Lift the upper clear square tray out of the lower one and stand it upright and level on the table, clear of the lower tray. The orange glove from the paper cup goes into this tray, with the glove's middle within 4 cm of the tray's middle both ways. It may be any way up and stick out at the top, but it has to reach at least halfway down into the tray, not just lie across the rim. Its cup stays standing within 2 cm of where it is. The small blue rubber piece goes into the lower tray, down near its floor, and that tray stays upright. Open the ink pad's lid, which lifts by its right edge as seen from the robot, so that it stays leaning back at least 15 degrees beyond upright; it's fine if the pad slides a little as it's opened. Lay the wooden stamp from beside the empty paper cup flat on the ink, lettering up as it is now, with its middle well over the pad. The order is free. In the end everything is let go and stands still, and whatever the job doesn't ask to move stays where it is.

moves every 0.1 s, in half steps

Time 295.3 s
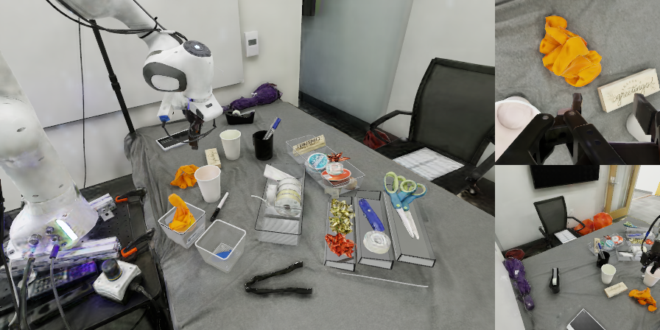C535 R444615460477592532504468595055e381477398

R477578709538450495500e582558632
R466582704538452495500e570566632
R456584698537456493500e559570629
R446586689537460491500e549576625
R439586678535464491500e538578620
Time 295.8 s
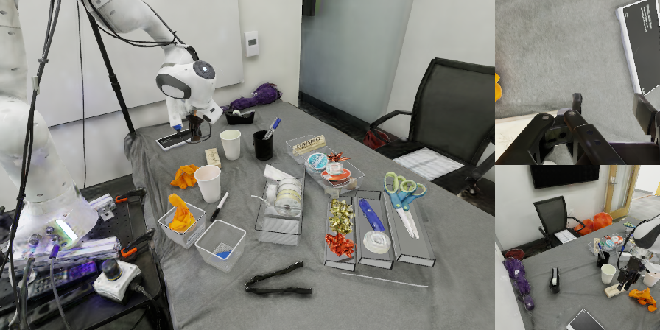C535 R432625493467583544480448583055e390485417

R435586662533468492500e529578611
R435584646531472490500e520578602
R437580631529478490500e514574593
R443574615527482490500e509570582
R450566595523486491500e505564572
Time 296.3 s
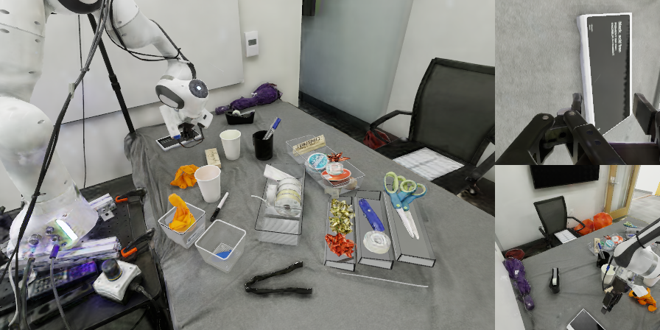C535 R413637520458573554465432565055e393497434

R462558578519488489500e502556560
R476548560515492490500e500546548
R490538544511496490500e501536536
R504530528507498491500e501526524
R512522517505500491500
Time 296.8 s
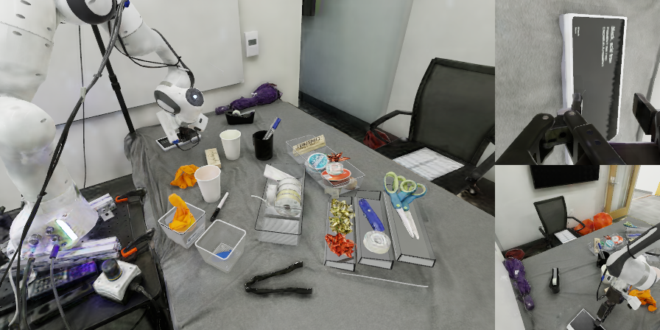C535 R406642528456569557461428557055e393502440

R515520510503502494500
R515518508503502494500
R515518508501502494500
R515518506501502494500
R515518504501502494500
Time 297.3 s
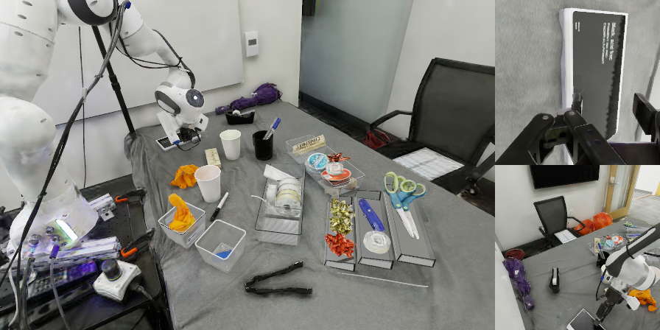C535 R407643529456569558460427556055e393503440

R512516502499502494500
R508510501
R504504501
hold
hold
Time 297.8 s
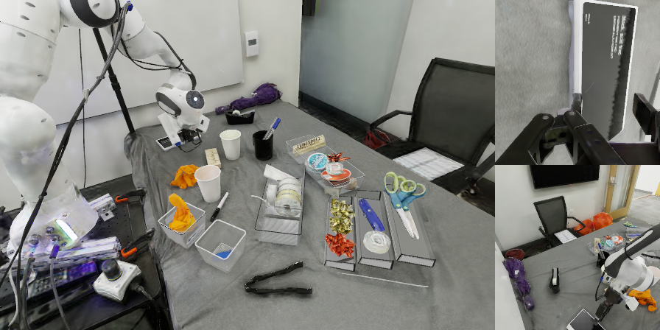C535 R408645530458570558459429557055e394504441

hold
R500496498
R500496498
R500496498
R500496498
R498496498
R498496498
R496504503
R495510507
R493514509
R493518509
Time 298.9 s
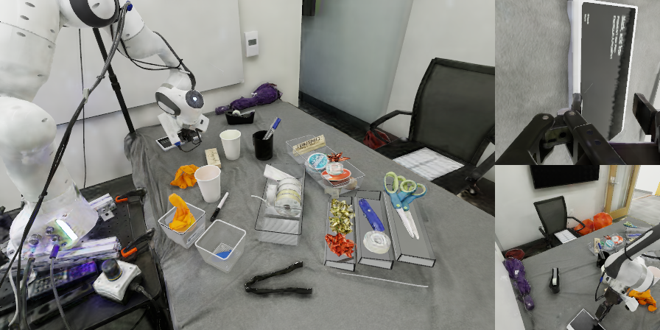C535 R408645530458570558459429557055e393504442

R495524509
R497528508
R499528508
R501526508
R501524508
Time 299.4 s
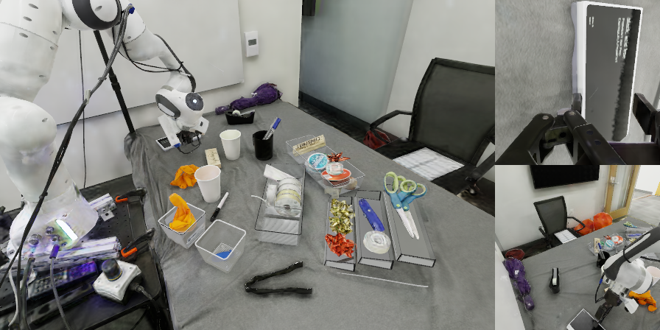C535 R407647530458570558460429558055e393506443

R501518508
R501516508
R501512508
R501512506
R501512506
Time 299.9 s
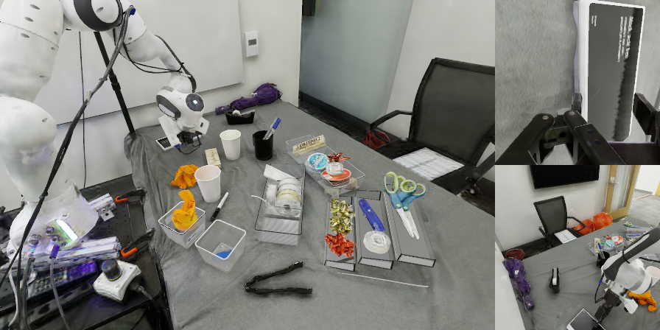C535 R407648530458570558460429558055e394507443

R501512506
R499510506
R499508504
R499504504
hold
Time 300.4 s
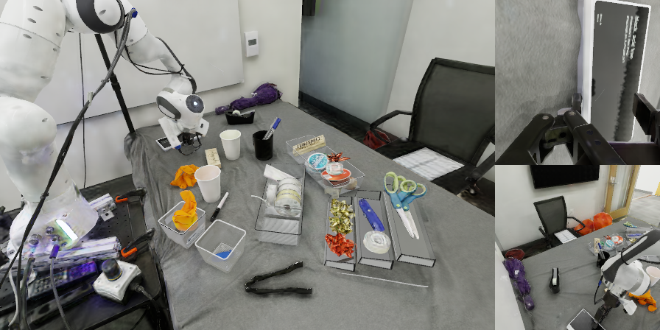C535 R407650531458570558459429557055e394508444

hold
R502496500
R502496498
R502498498
R502498498
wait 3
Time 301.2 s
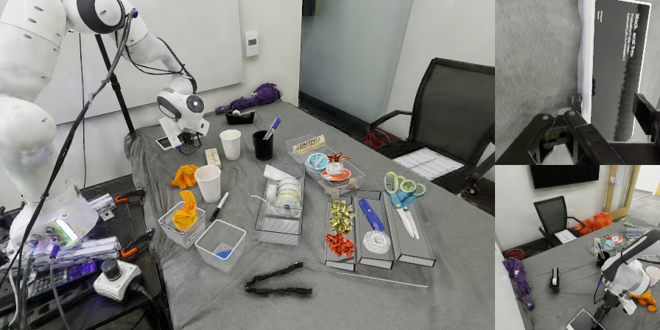C535 R408650531459570558459429557055e394508444

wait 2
R494498501500498500500
R492496503
R493488505
R493480505
R495482505
R496482503
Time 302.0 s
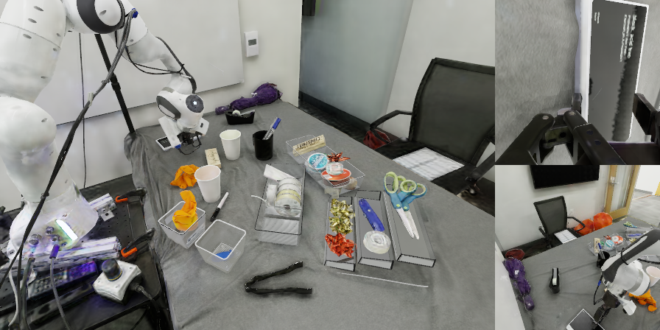C535 R407649532458570558459428557055e394508444

R496484501
R496486501
R496488501
R496488499
R496488499
R496492497
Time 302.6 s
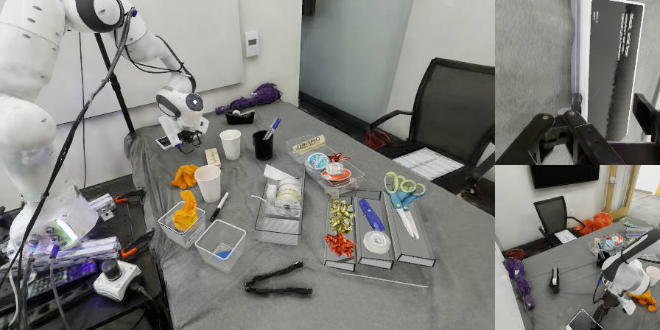C535 R407648533458569559459428556055e394507444

R495496495
R495500493
R495502491
R497502492
R499504494
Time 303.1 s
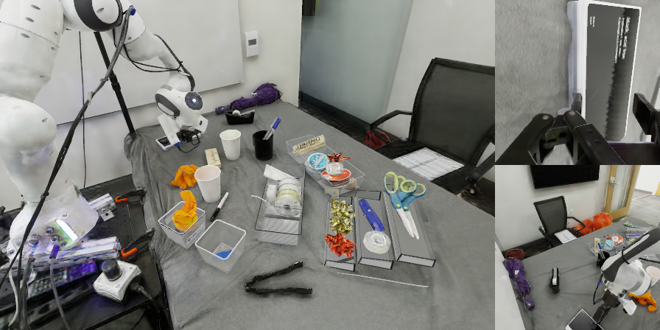C535 R406647532458570558459429557055e393506443

R503502496
R504502497
R504500499
hold
hold
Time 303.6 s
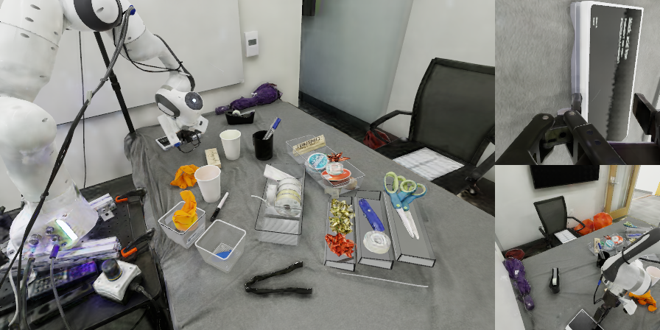C535 R406647532458570557459429557055e393506443

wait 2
R503506504500498502500
R504512503500496502500
R505512505
R503512508
R501514510
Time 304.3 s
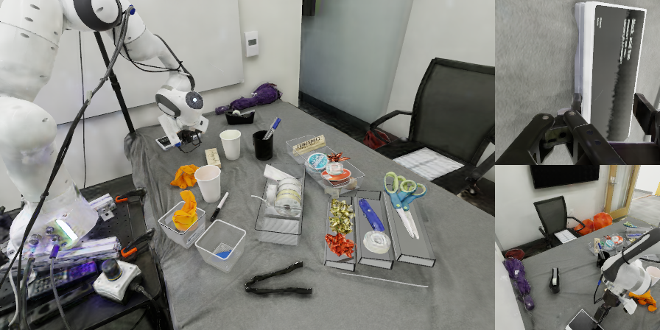C535 R407648531458571556458430557055e393507443

R502514512
R502514512
R502514512
R502514512
R502514512
R502514512
R501510510
R503506506
R503502504
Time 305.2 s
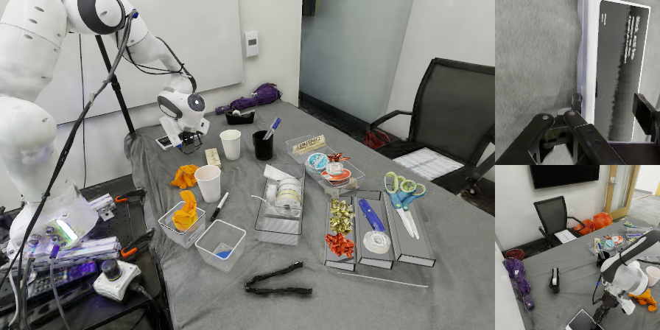C535 R407650533457570556458429556055e394509445

hold
R500496500
R500496498
R500496498
R500496498
R500496498
R500496498
R498496498
R498496498
R498496498
R494494501
R491492505
R489482506
R489472508
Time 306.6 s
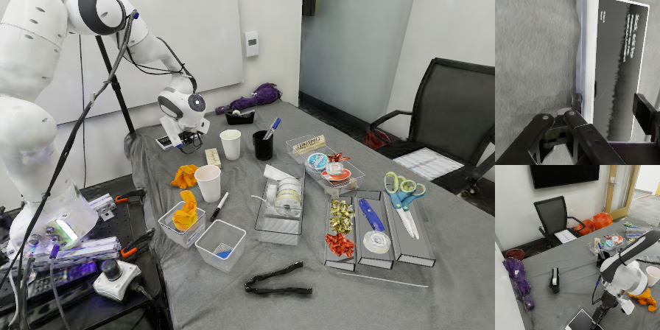C535 R407649533456570557458428556055e394509445

R491462507
R491454505
R490464501
R489474495
R489486491
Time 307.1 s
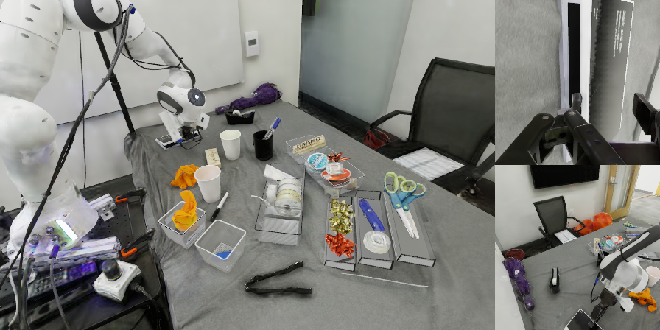C535 R407644535456569558458428555055e393506443

R489492491
R489494491
R489494491
R489494493
R493494495
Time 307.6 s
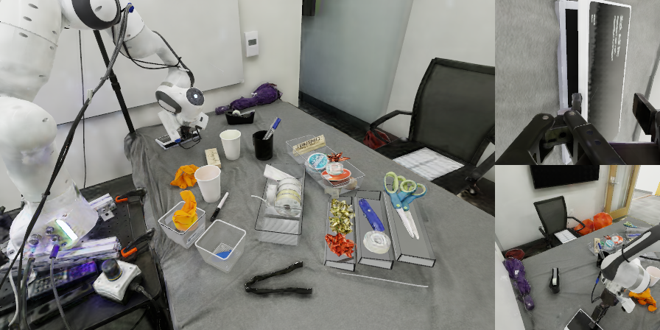C535 R406644535456569557459428556055e393505443

R496496497
hold
R504502499
R506504499
R506506499
R506506499
R506506501
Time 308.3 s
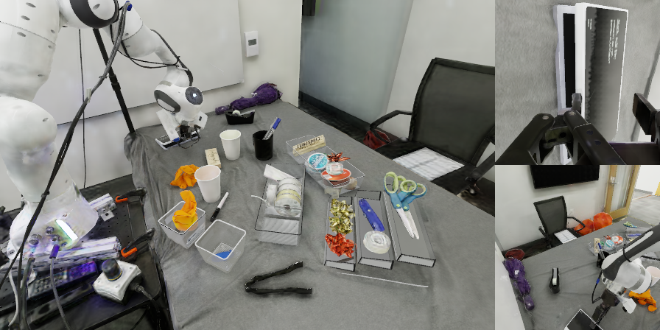C535 R405643534456570557459428556055e392504442

R504504501
R502504502
R500504502
R500504502
R500504502
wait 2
R506514501502498498500
R510524499
R510524501502496498500
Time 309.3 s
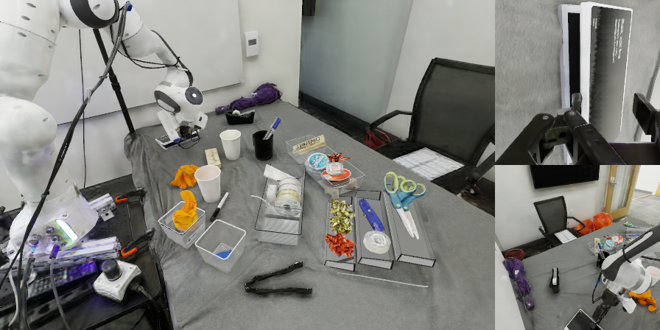C535 R406644533457570556458429557055e392505443

R507526505
R504526512
R504520514
R499514520
R495508523
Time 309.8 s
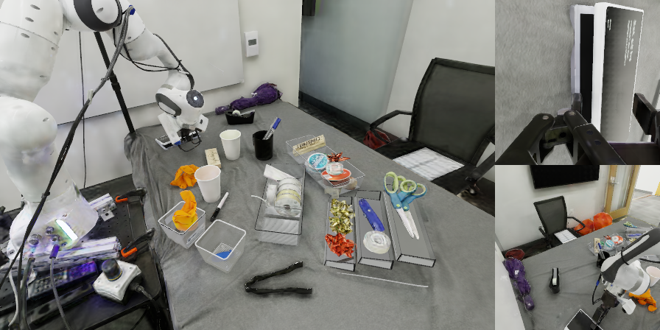C535 R405647533456571556458429557055e393507444

R493504527
R492502527
R493504525
R497504521
R500506516
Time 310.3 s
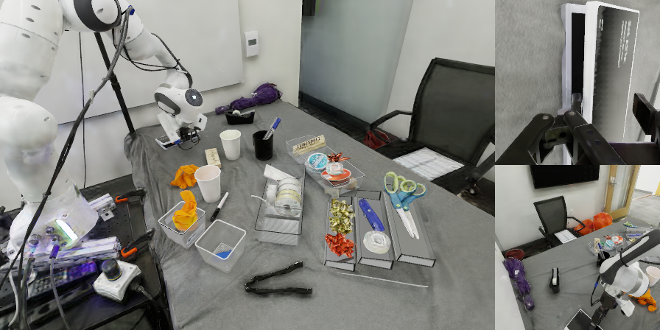C535 R404647535456571555456429556055e392507445

R502506516
R504506514
R504506514
R502504512
R501504510
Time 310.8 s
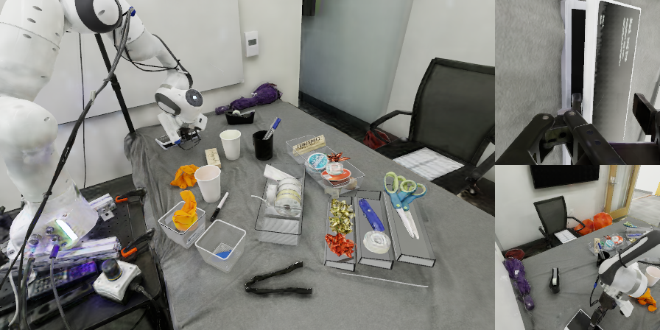C535 R404647536456571555456429555055e392508445

R501500508
R503498504
R504496501
R504496499
hold
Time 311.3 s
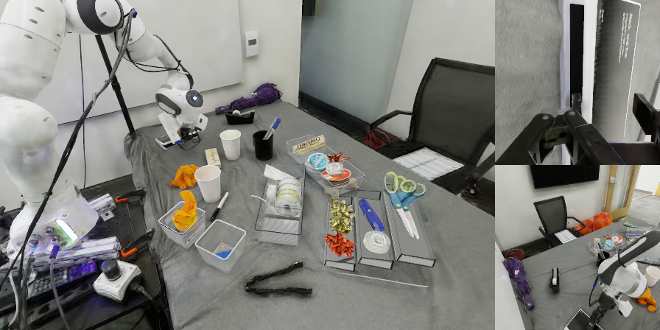C535 R404648537456570556457429555055e393509445

hold
hold
R496498499
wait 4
R499482496
R499466494
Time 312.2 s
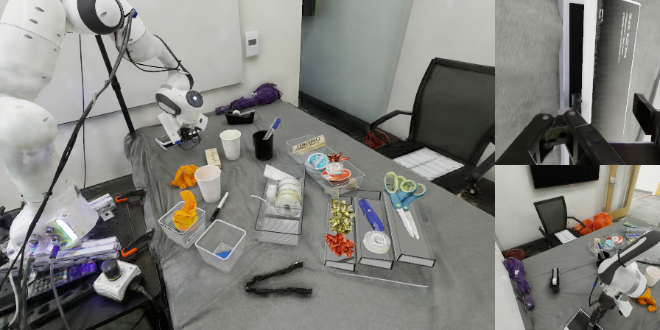C535 R404647537456570557457429555055e393508445

R494442501
R488422504
R476406513
R460398521
R444400534492498503500
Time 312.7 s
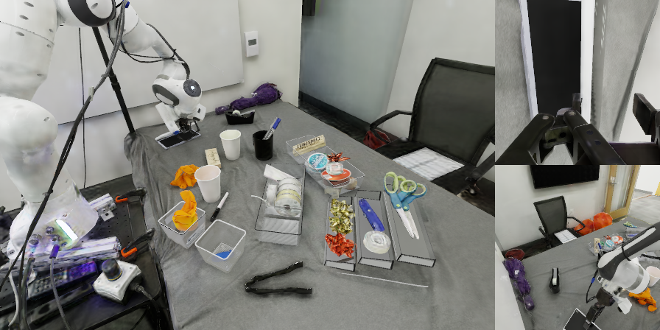C535 R403635543457568559457427553055e390503442

R433408543492498503500
R430428550492498501500
R433446555492500499500
R446464550492500499500
R449486555492500499500
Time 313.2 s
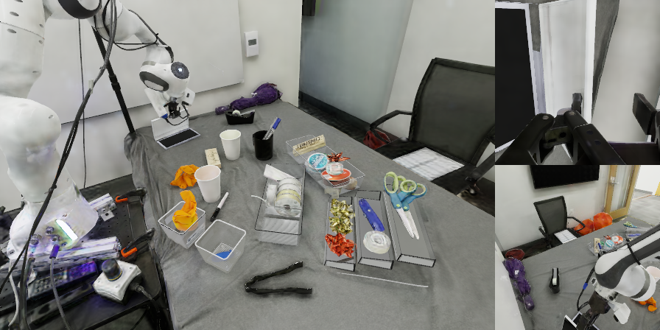C535 R391623553456568558457427553055e383499441

R451502559494500501500
R456512560494502501500
R461526558494502499500
R468534551494502499500
R476536544494500499500
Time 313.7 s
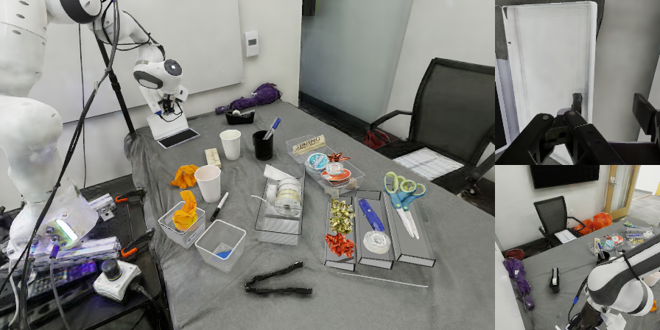C535 R382623562455568558457427553055e380502445

R481534539
R486528534
R490524530
R491520525
R491520523
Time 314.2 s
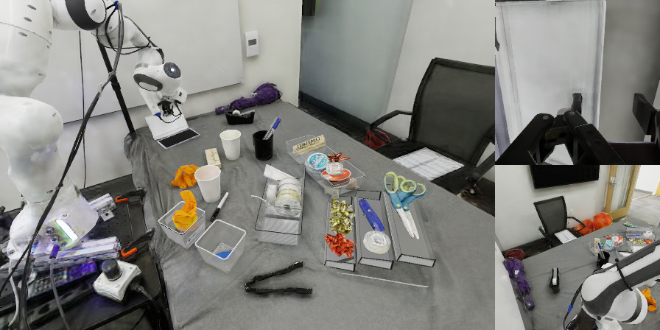C535 R380627566455568557457427553055e379506449

R491520523
R491520523
R492518519
R494514515
R497512510
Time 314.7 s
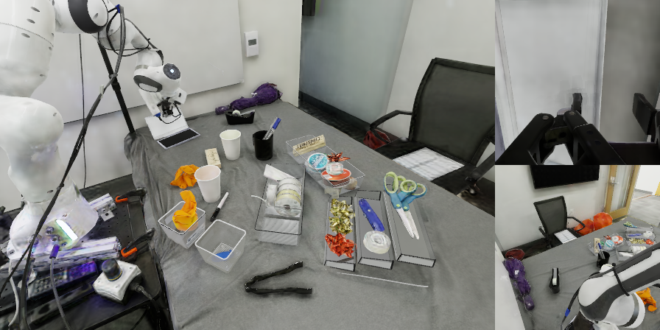C535 R379628568455568557457427553055e379508450

R497510510
R499508508
R499508508
R499508506
R499508504
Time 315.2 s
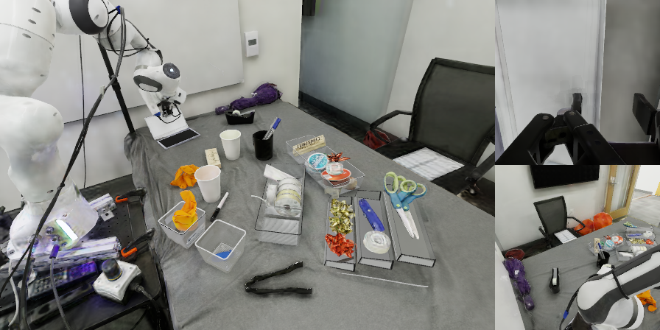C535 R378629569456569557457428554055e379508451

R500506502
hold
hold
R504498497
hold
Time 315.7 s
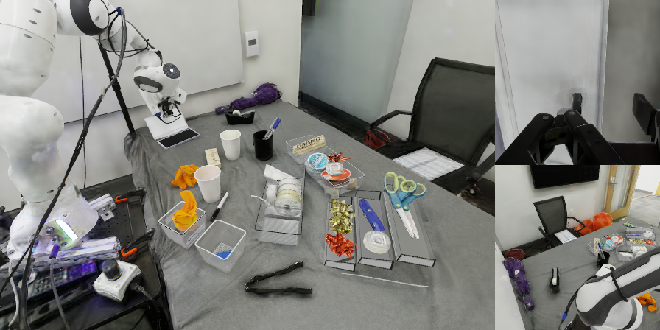C535 R378630569456570556457429555055e379509451

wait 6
Re500498498
R503498496500496498500e502496498
R507498491499490496500e505496495
R512498484499484492500e509496495
R515498478499476490500e513494492
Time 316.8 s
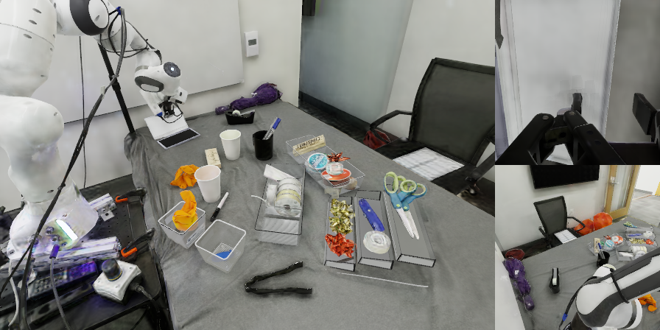C535 R380631568457573553450431553055e379509451

R520498471496470488500e517494490
R529500462496466486500e523492489
R536500455494462485500e526490486
R541502444492458483500e528490484
R548504435489454479500e530488482
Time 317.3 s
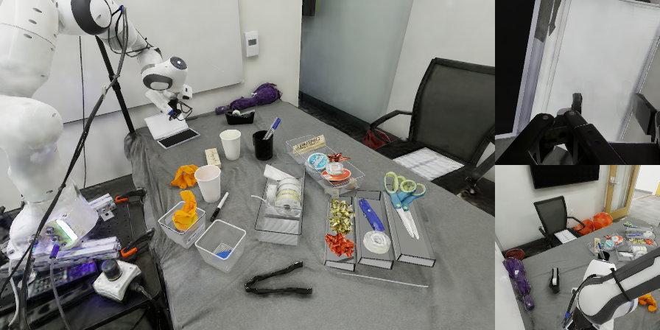C535 R387633561456581539430442542055e382509450

R555506426487452478500e530488482
R562508417485450478500e530488480
R569510408481448476500e530488480
R578510401479448477500e529488478
R585508396477448475500e529488478
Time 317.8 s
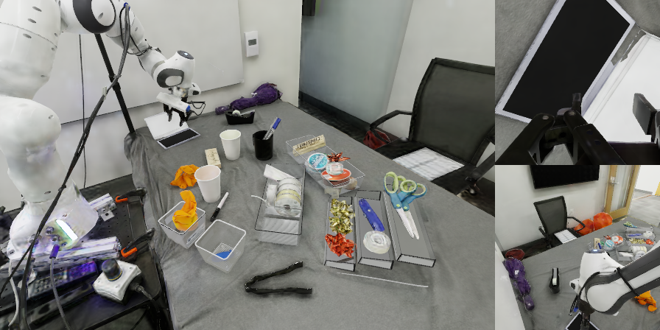C535 R401638545464592515410462522055e387508448

R591506393475450475500e529488478
R596502390473452475500e527488478
R600498390473454475500e525488478
R603494392473456475500e523488479
R603490396471458478500e523488479
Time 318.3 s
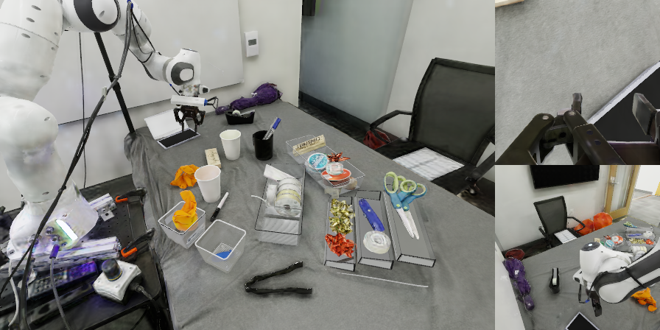C535 R422640525484598490401484500055e391507445

R598486400471462480500e521488479
R593482407473466481500e519488479
R586478418476470483500e518488482
R573476428478474485500e514488482
R560478438480478488500e512490484
